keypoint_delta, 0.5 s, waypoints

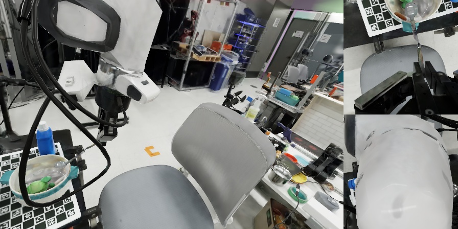R -118 307 344, -19 98 1, -37 -8 93, 13. Camera 657, 11 49 87, 98 -22 0

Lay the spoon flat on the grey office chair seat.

R594537513448487531470487511
